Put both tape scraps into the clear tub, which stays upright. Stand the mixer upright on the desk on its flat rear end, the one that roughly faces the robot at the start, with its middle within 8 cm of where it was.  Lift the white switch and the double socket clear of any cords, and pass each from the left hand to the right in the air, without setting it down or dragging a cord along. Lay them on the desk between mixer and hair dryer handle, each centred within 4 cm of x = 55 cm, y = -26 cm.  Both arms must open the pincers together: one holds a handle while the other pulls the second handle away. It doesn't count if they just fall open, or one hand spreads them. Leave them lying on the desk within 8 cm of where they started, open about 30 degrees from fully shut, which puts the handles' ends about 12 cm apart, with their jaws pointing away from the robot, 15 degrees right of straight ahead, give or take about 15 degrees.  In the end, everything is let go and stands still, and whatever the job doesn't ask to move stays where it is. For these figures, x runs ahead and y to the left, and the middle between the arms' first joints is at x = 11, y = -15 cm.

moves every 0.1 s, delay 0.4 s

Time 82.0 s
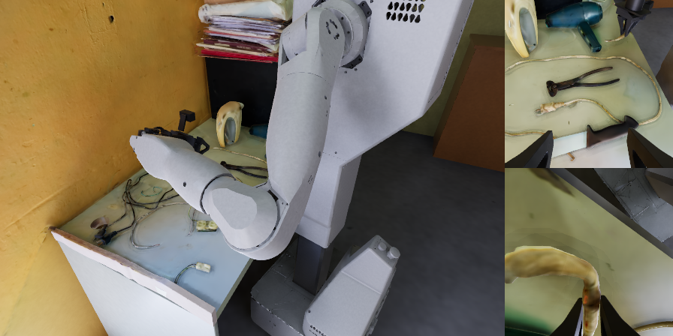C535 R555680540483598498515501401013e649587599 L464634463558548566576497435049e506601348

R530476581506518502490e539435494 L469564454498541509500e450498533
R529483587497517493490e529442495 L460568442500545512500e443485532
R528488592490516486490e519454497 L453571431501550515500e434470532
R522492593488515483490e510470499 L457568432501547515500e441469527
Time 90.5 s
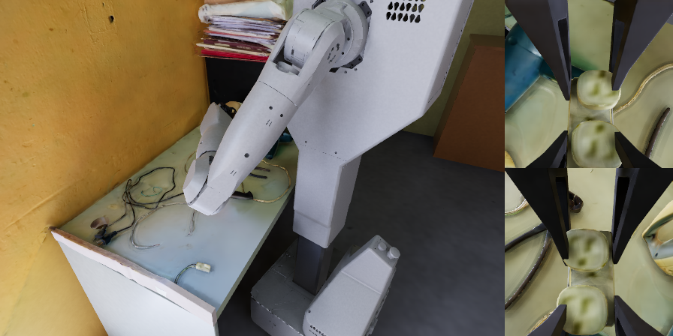C535 R517657533426567507475464590033e645603591 L509656531561567543525535410032e482625399

hold
L500500500500500500521
L500500500500500500521
L500500500500500500519
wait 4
L490489492
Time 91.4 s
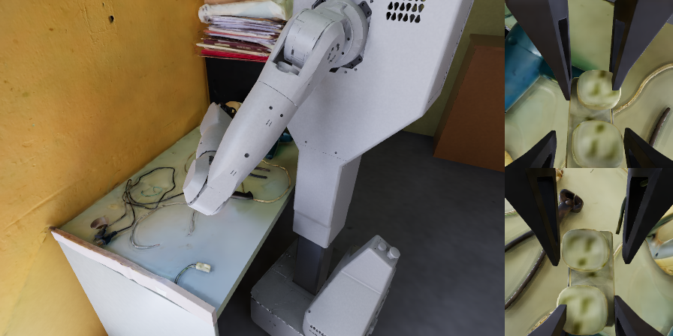C535 R517657533426567506475464590033e645603590 L509656531561567543525535410051e481625399

L479477485
R496511515496509498490 L475479465498494498500
R493522530492517497490 L477491453496488495500
R494518525496513498490 L491502460496491495500
R498525527491517495490 L502515460494492494480
R499516516492512497490 L504512467496491494480
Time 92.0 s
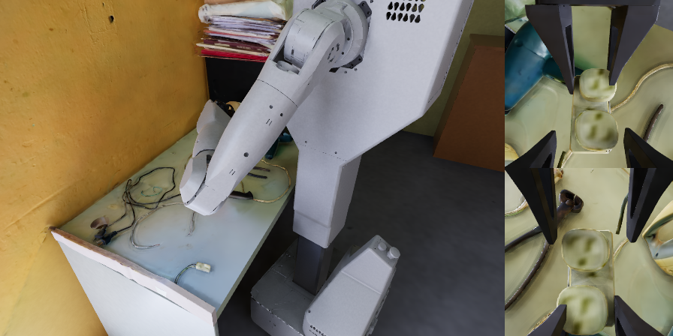C535 R516658534427568507478467592033e645604590 L503649527560566545527536411051e480621393

R492521533492519497490 L503511463497489493489
R497517519493513497490 L502515459495489493500
R494512531491519497490 L502516459495489492500
R499509513492512497490 L503514461495489493500
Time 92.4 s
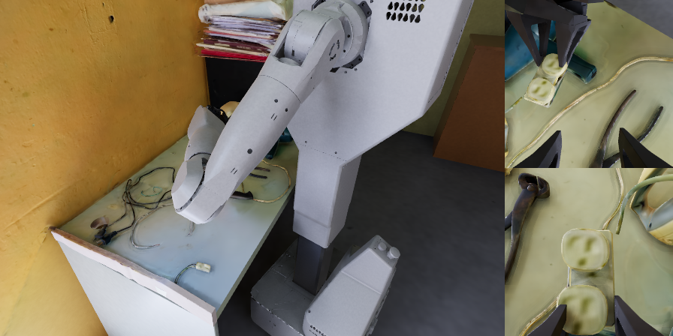C535 R513665547432571517500477597033e645607587 L500649513559563551542530414029e481613377

R495508525490518496490 L502513462495489493500
R499509515492512496490 L502512461495490493500
R494512519494511498490e497515486 L501512464495490494500e507467471
R499512506496505498490e500512487 L501511466495489495500e506467474
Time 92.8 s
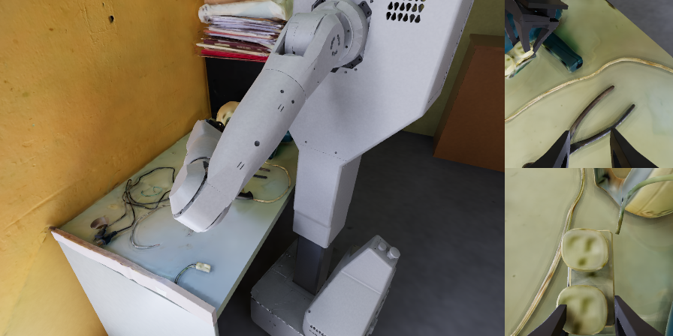C535 R512670557440576522521488597033e644610584 L499654499555560557558521421030e484602363

R501509501498503499490 L502508474496490495500
R501515502495505497490 L504509472496490494500
R499511505496505498490 L502510470495490495500
R497505505499503500490 L501508475496492496500
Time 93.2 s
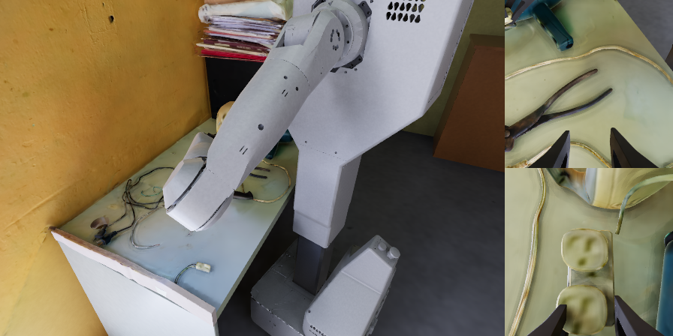C535 R510673566445580524536496593033e643614581 L497657488550560563571514431030e485590352

R498514502 L502507475496492496500
R498512501 L500507476496490496500
R500509501e501508491 L502507475496490495500
R498515501e499511487 L499512459493483492500
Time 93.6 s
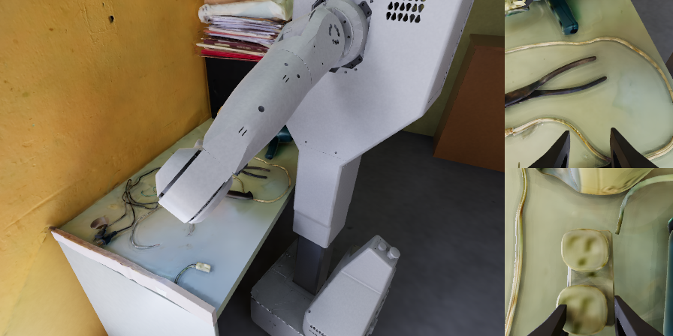C535 R510677565449583523540500592033e643617578 L497659478545560566580506441030e484578346

R497520499 L495514445491474490500
R501526495 L491517429488466487500e438404536
R502514498 L487520415485458485500e444407539
R499503502 L482522401482451483500e453414536
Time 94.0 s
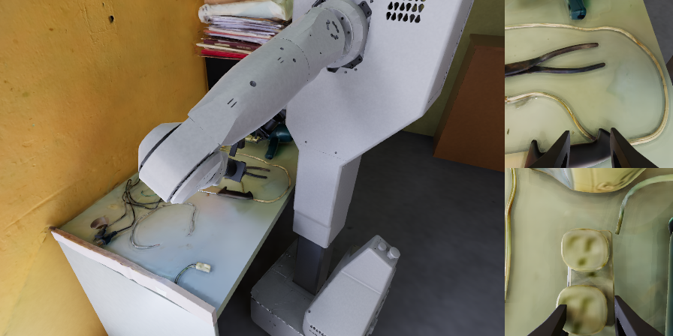C535 R509680568447581525540499591033e642618577 L495661471537559572589500455030e479565345

R500500501500500499514e501504494 L473522390482444486500e464424530
R500500500500500499512e502505493 L467522382481441490500e476436523
R499499499501500500511 L465520381482441497500e488453513
R502503496 L467516388483444504500e499472503
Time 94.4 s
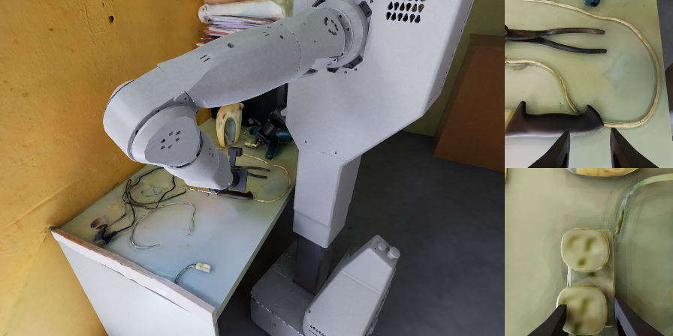C535 R510687566448582523540500592033e642621574 L496664459527560576596486476030e470548349

R504482498 L474512402486450507500e507490494
R505460500 L484509422491459507500
R504449497 L488508441495466506500
R506454498e511494501 L489508447495468506500
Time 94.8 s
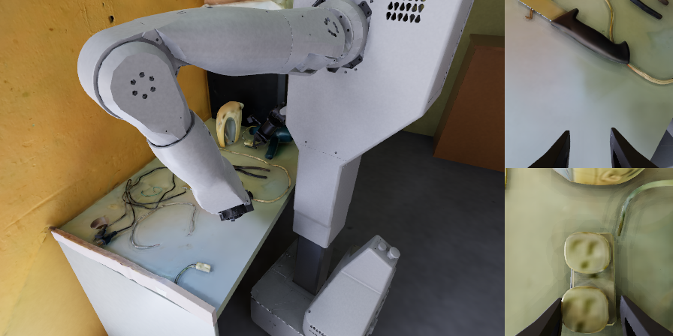C535 R509687565449583523540499592043e643621573 L488670425485572568590481540030e465536353

R505474500e507498498 L492513453494474505500
R504494498 L494516465496480503500
R504505495 L492518485499490502500
R502502499 L492520496500496501500
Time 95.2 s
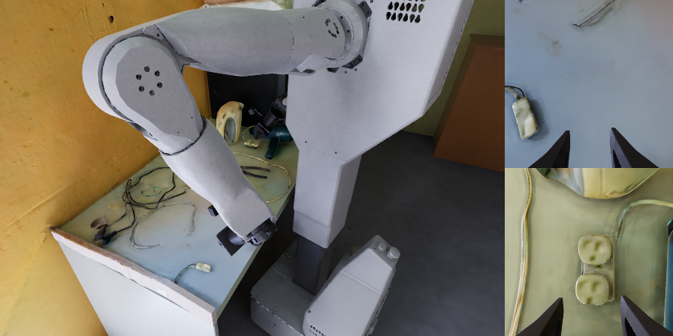C535 R510670565448582523540499592043e645619574 L482673397447575540556495582030e468536350

L493512503
L498505502
hold
hold
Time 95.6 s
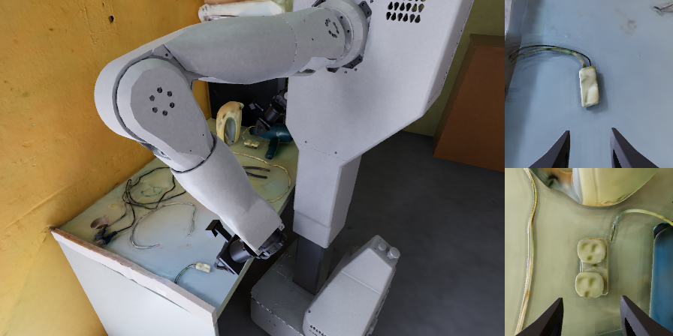C535 R511669564448582524540499592043e646619574 L480680387439574527541500591030e472542346

hold
L493509503
L486519507499499499500
L483519508
L486514508
L492510504
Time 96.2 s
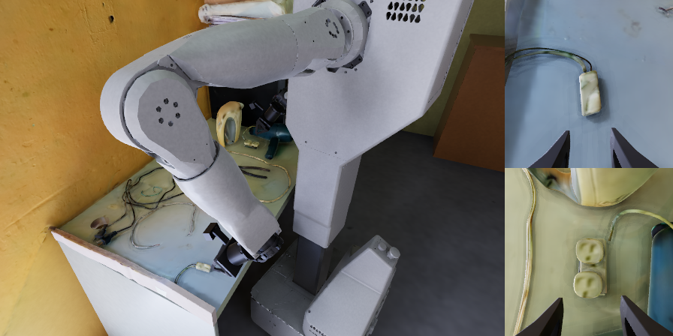C535 R512669565448582524540499592043e646619574 L479682388439574527541500591030e474545345

L493509502
L495505503501499501470
L497502502501499501470
L499500501500500500483
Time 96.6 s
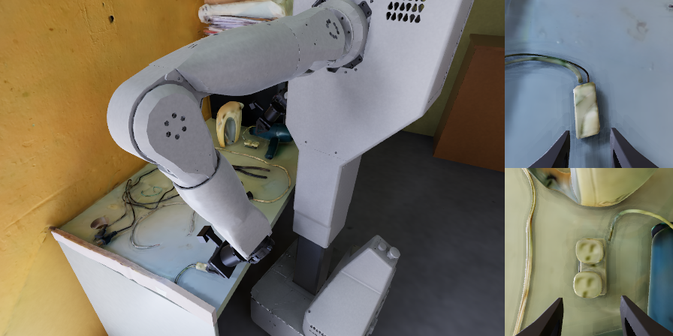C535 R512669565448582524540499592043e646619574 L473688390439575526540501592030e475548344

hold
hold
hold
hold
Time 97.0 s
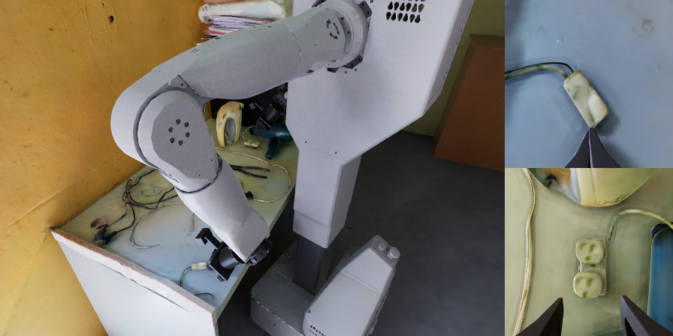C535 R512669565448582524540499592043e646619574 L473690391439575526540500592000e476550344

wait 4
L502493500500493499536
L504485500500486498536
L501485504500478496529
L495489508500474495509
L491493510500473496500
L491495511501475497500
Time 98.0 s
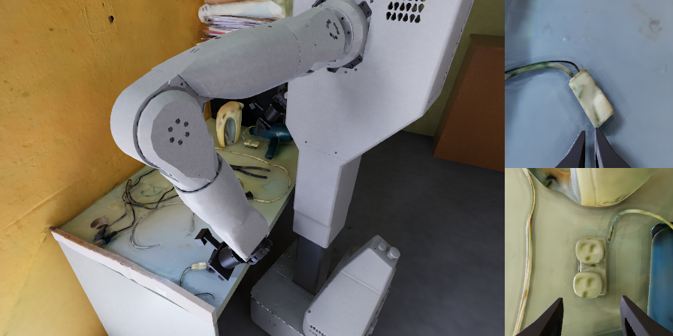C535 R512669565448582524540499592043e646619574 L473688390438576520530500595027e475549344

L494501507501481497500
L495504506501486498500
L494510503500493499500
L494515500
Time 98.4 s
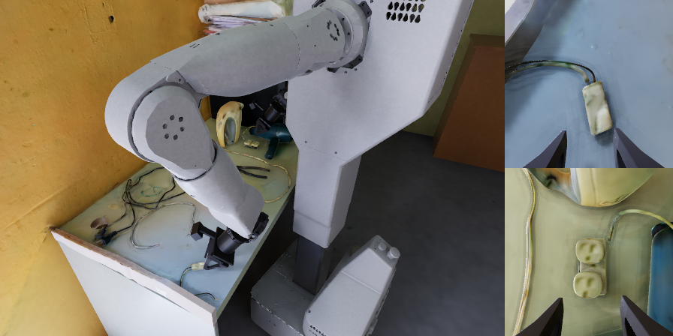C535 R512669565448582524540499592043e646619574 L470684392440580496494501600035e474549345

L494514498
L496511498
L497505500
L499502501
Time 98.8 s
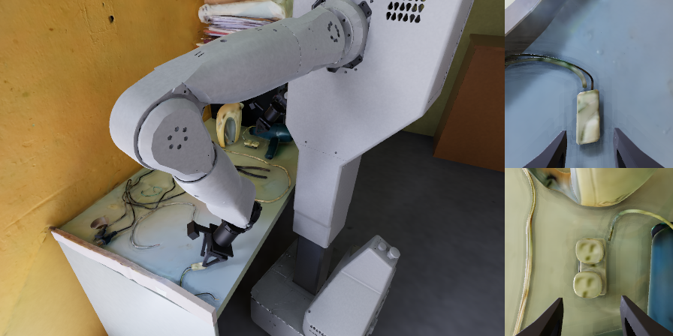C535 R512669565448582524540499592043e646619574 L468687394442581489481500598035e475553345

hold
hold
hold
L500502500
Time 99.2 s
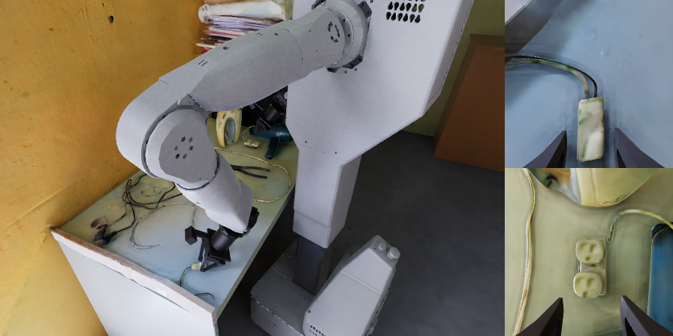C535 R512669565448582524540499592043e646619574 L467690393442581488481500598035e477555344

L500504500
L500503500500500500465
L500501501500500500465
L500500501500501500478
L500500501500501500482
L500500501500500500482
L500500500500500500482
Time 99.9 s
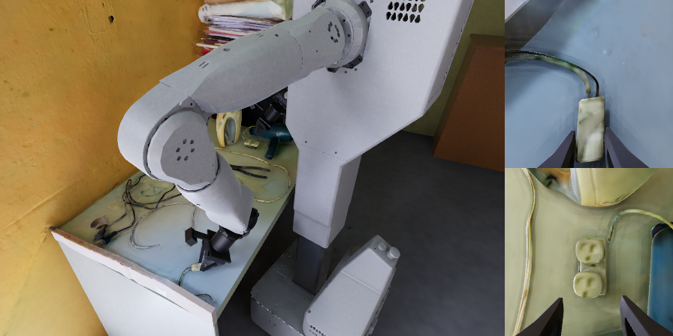C535 R512669565448582524540499592043e646619574 L467691393442581488480501598019e477556344

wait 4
R501498496500498501496 L501484501
R502495491500496502500 L501467501
R503493489500494502500 L501461512502511500490
R504493489500494502500 L500465522504521500490
R503492491501495503500 L506477531506529498490
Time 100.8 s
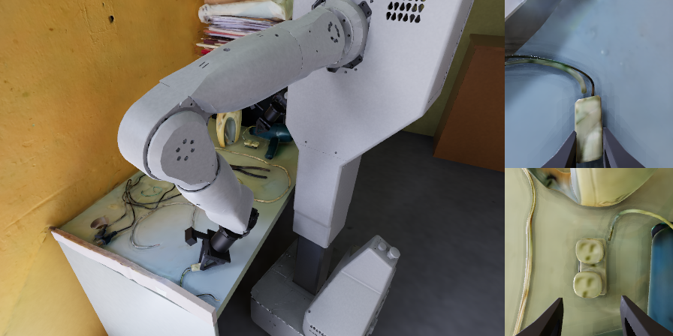C535 R511669564448582523540499592042e646618574 L467690393442581488481500598019e475553345

R503493491501495503500 L509485533506532497490
R504493489501494502500 L510488537506534498490
R504492489501494502500 L509489536506533498490
R504490487501493503500 L508489538507533498490
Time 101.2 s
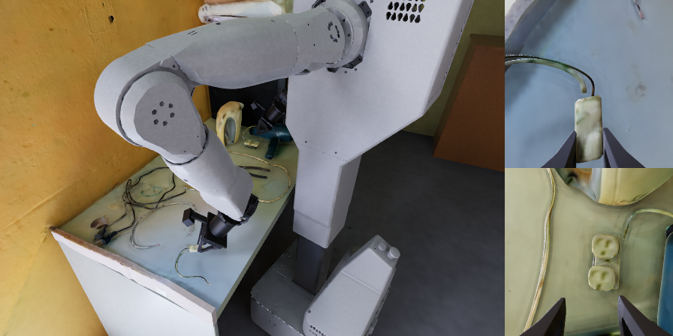C535 R513666560444581519533500595039e648616576 L467677403442581508506494600019e470541348

R504488485501492504500 L507489537507533498490
R505488484501491504500 L508489538507533499490
R504488486501492503500 L509490538506533499490
R504489486501492503500 L510491541506533499490
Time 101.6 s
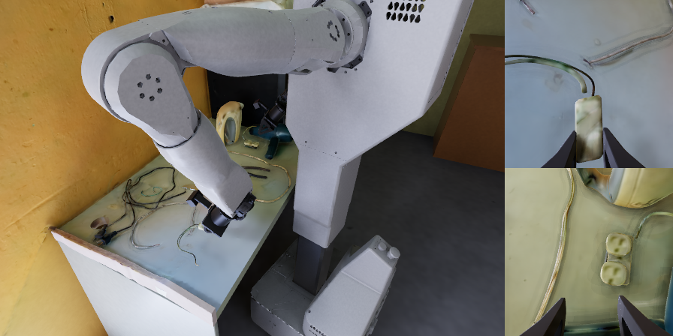C535 R514663555440579514524501597039e651613578 L471672420458580542551482584019e467535351

R504488485501492504500e502486513 L512492543507533498490e502509497
R504488485501492504500e502485513 L513492546507533499490e506519493
R502487489502492504500 L512492550508532500490
R500487493502494504500 L512491553508530502490
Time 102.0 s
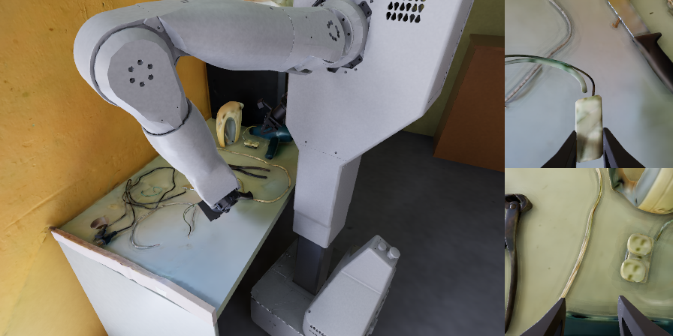C535 R516660547436576507513502599039e653609580 L476668438486575565583473548019e465533353

R501493494501496502500 L509496533505517502490
R501494493501496502500 L511499527504514501490
R500495496501497502500 L512500521502514501490
R501493494500496502500 L507496529504514503490
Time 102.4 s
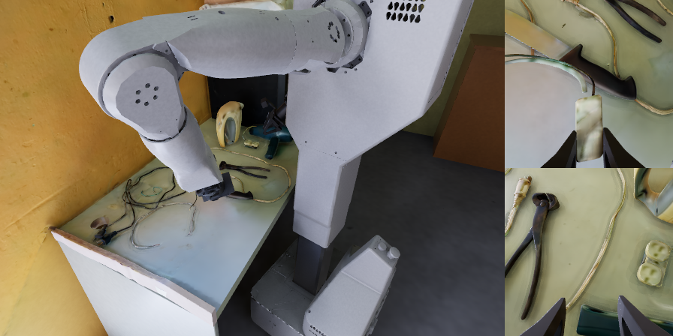C535 R518656542432573501502501600039e654605583 L481664456520568570596471501019e467541351

R500495496 L509495532505515502490
R501494494501497502500 L510496531504515502490
R500495496501498502500 L508496533505514502490
R500496497 L504495526504509502490
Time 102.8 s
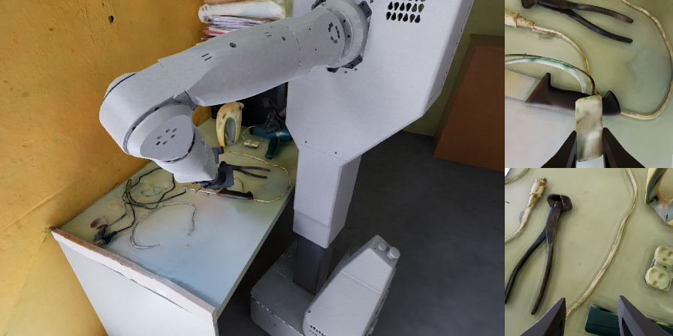C535 R519655539431572497497501600039e655604584 L486663465533567567594474481019e472556348

R500495496501497502500 L503495527504510502490
R500495497501497502500e498494506 L508497527503514502490
R501493493500496502500e499493507 L508496535505515503490
R499493498501498502500 L509493540506515503490
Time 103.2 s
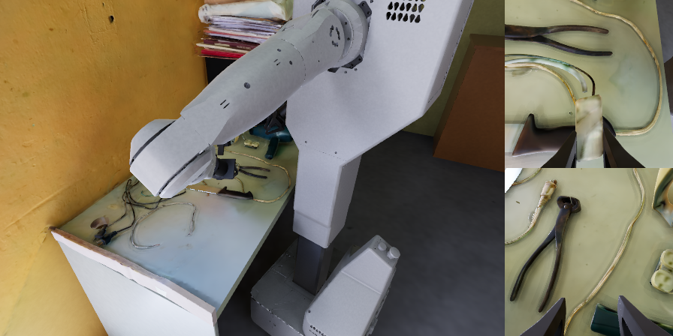C535 R519654537430572496495501600039e655603585 L489662476544564563589478461019e478573349

R498495500 L505494528504510502490
R500496498500498501500 L504494528504510502490
R500497498 L508496530503514502490
R500496497501497501500 L509496536504516503490e498541539
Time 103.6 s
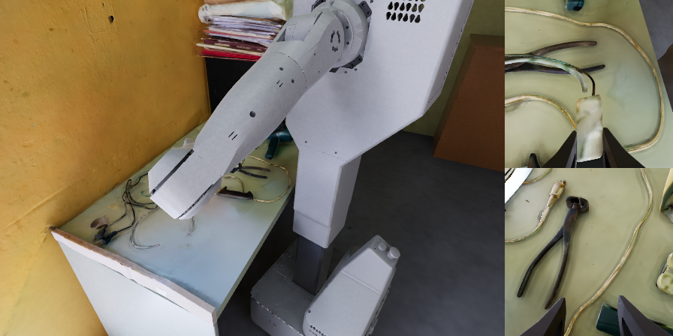C535 R520652534429570493490501600039e655601586 L494662485554564554580481443019e480588355

R499496498 L510492542506517503490e497541545
R500496496500498502500 L512492543506518503490
R500497498 L511493539505517503490
R501497497501498501500 L510492542506518503490
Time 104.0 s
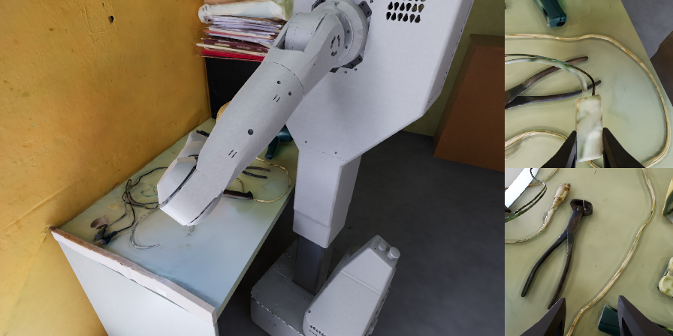C535 R520652534429570491488500599039e655601587 L497662494562564545568485428019e479601366

R500497498 L508493539505516503490
R500496496 L511493543505518503490
R500495496500498502500 L514492545506521503490
R500495495500497502500 L511493542506518503490
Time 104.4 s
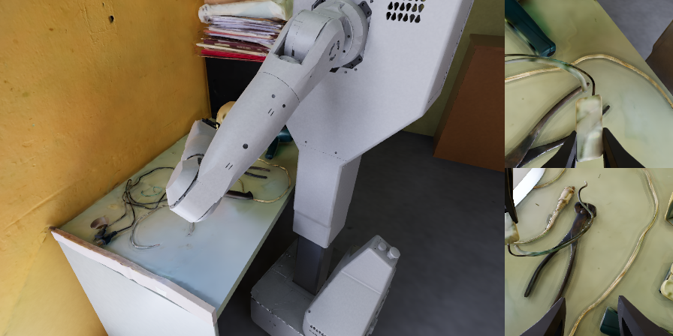C535 R520651533428569490486500599039e655600587 L502660508569564532549491413019e477613383

R501495495501496502500 L509491536505514502490
R500496498 L505495518502507501490
R499497500 L500499506
R499498501 L499502499
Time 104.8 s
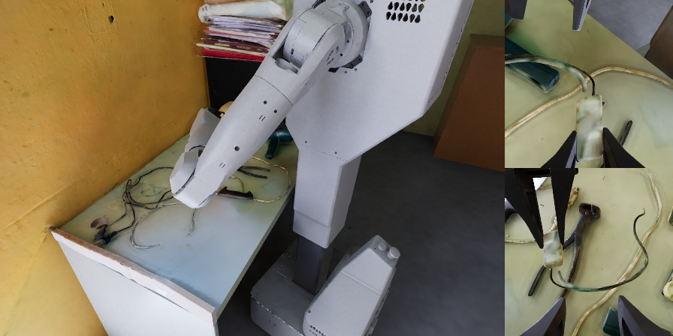C535 R521650530428568488483500599039e656600587 L507659523574565518526497403019e474620402

R499498501 L499502498
L499502498
L500502499
hold
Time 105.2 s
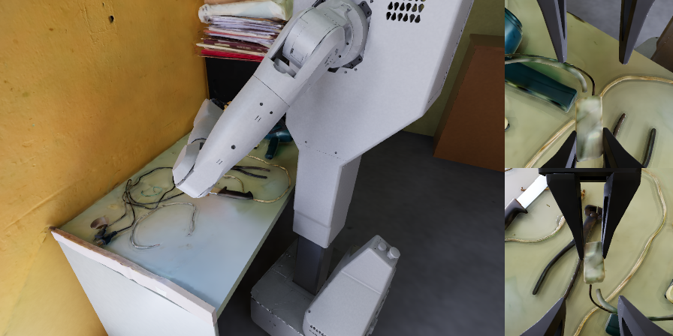C535 R521649530428568487481499598039e656599587 L509657528574566514519500402019e473622412

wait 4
R492506498
R484512497
R481515496
R482514496
R486512497
R488510498
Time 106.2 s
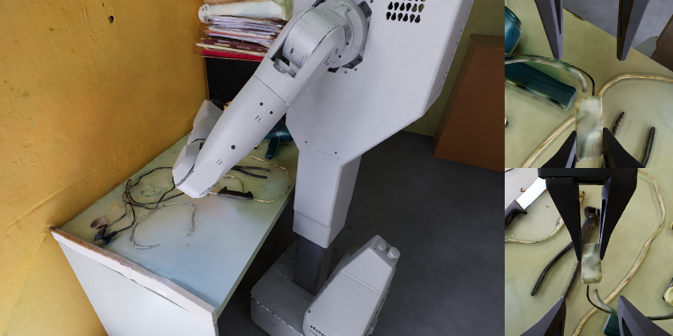C535 R519650530427567487481498598039e654601587 L509657527574566514519500402019e473622411

R493506499500501499461
R497503499499501499461
R500502500499500500476
R500502500500500500482
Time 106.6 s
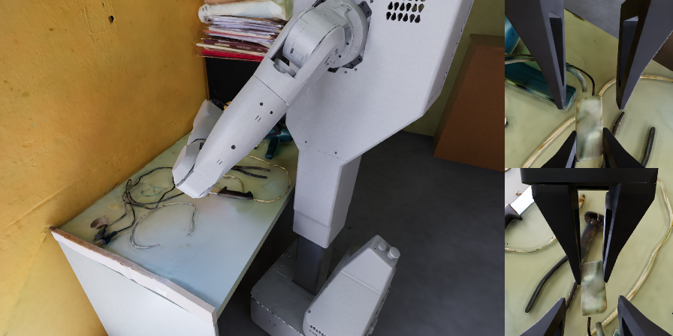C535 R513655529427567487481499598039e650607585 L509657527574566514519500402019e473622411

R500501500500500500482
R499500500500500500482
hold
hold
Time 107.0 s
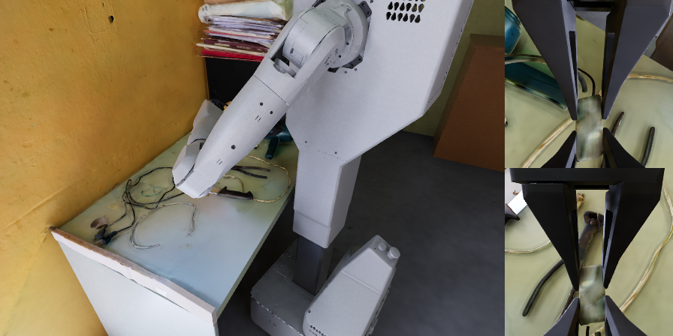C535 R513656528427568487481499598019e649608584 L509657527574566514519500402019e473622411

hold
hold
L500500500500500500514
L500499500500500500513
L500499500500500500512
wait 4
L486488496
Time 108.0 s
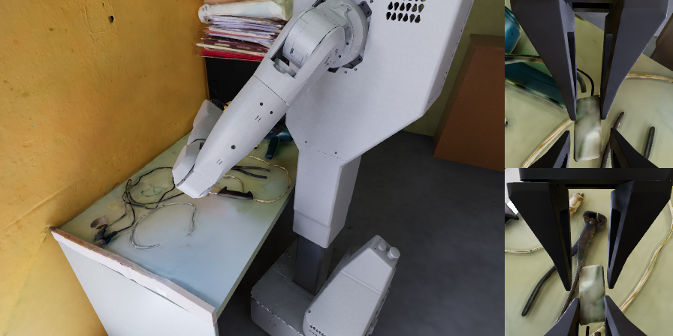C535 R513656528427568487481499598019e649608584 L509657527574566514519500402030e472622411

L471476493
R496510511500508498490 L455483477502507508500
R492519523500515497490 L447494464504515516500e467462479
R487529536499524495490 L461504465502514515494e472465480
R488536539497528493490 L473506474500509511494
R487535540497529493490 L480504483501507508500
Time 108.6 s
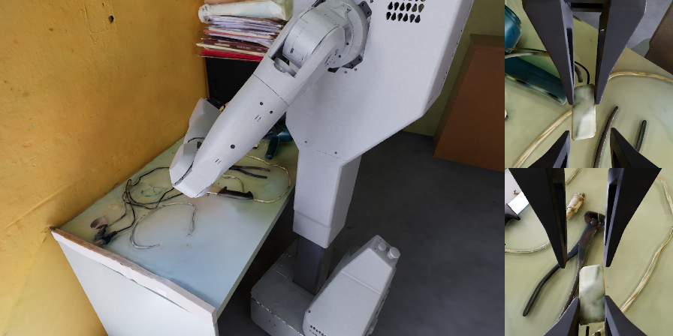C535 R512656530427568489484498599019e648610583 L500652524573567512516501401030e469618408

R487530539497527494490 L488506484501508507500
R489530526497518496490 L488508482501508507500e488480490
R492534513498509498490e493520474 L485507481501508508500e486477488
R496534502e497515477 L480503484502506508500
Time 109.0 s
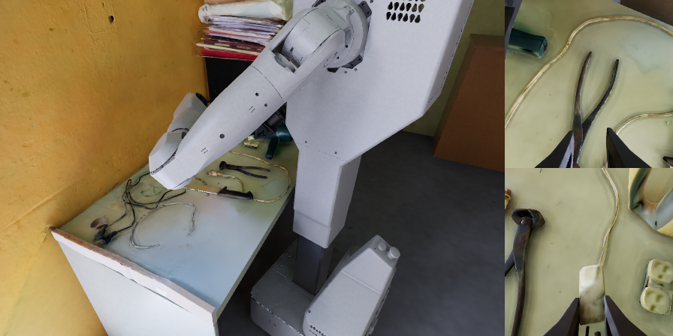C535 R506668549434573516521498598019e645618575 L487655512562578503500504400024e461608402

R500533500 L480500489503505508500
R501526495 L488504488501506506500
R500517499 L491505487501506505500e493486493
R500508500e502505490 L491505487501506505500e492484493
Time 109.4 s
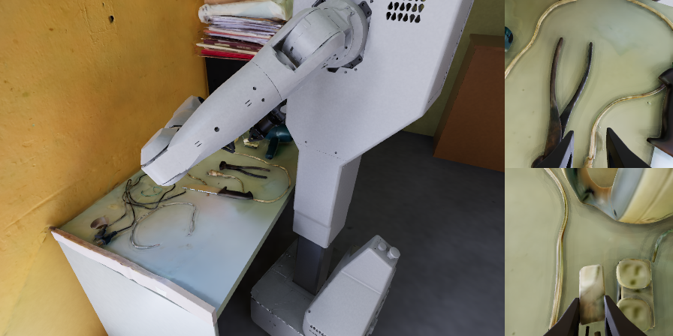C535 R502678559440575527539498592019e641626567 L483659505554584497488504401024e458603399

R500504499e502505489 L486502488501505506500
R501503497499500500514 L483500491502505507500
R502504494499499499512 L489502491502505505500
R502501498500499499511 L494503492501504503500
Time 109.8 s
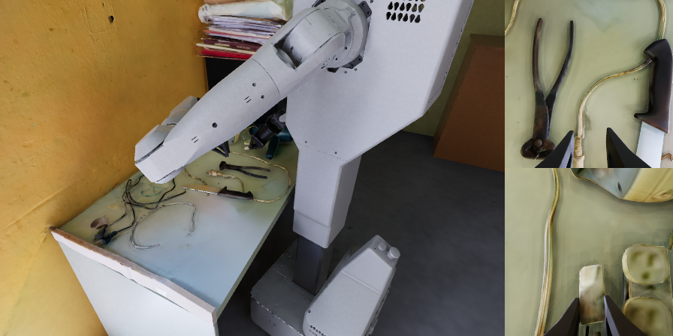C535 R502686558440576526538499592019e640628564 L481662499548587494480504402024e456599395

R501501498 L495503493500503503500e495490497
R504482498e507501493 L495502495500502503500e494489497
R507463497e511499493 L493499496501503503500
R508453494 L490497498502503503500
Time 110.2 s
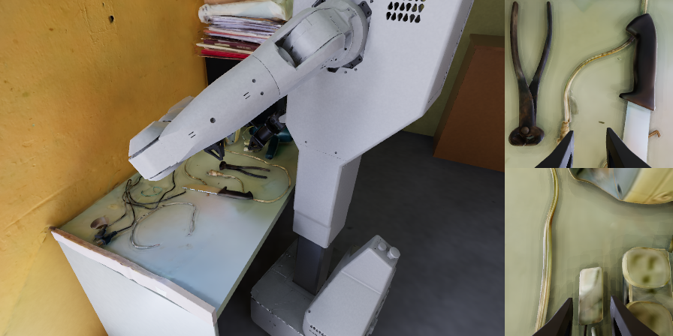C535 R502686557440576525538499592029e641629561 L475662496541591493474505404024e455595393

R508457490 L493500496501503503500
R505476495 L497500498
R503492500
R502503500
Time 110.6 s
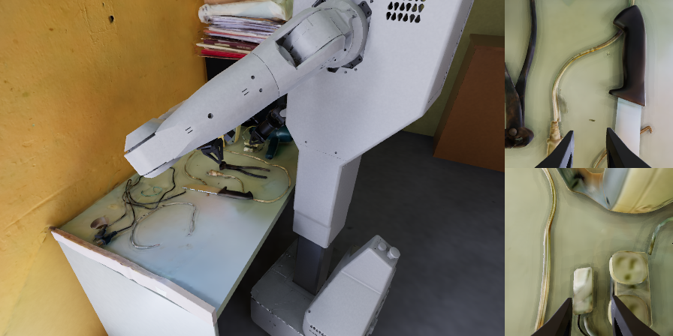C535 R504675556440576526538499592029e643629560 L474663493538592491470504405024e454593392

R502503499
R501502500
hold
hold
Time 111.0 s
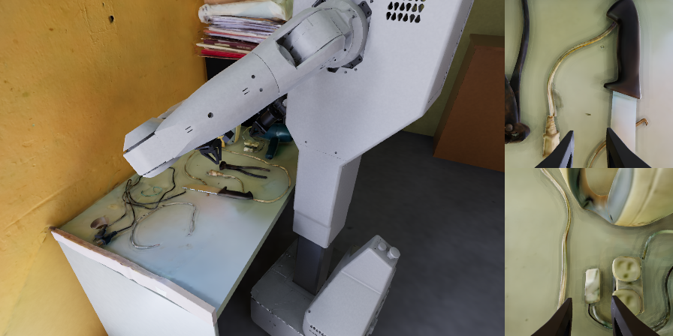C535 R504668556440576525538499593029e644628560 L473664493536593491469503405024e454592391

hold
hold
R502501496503492500500
R503501492506483499500
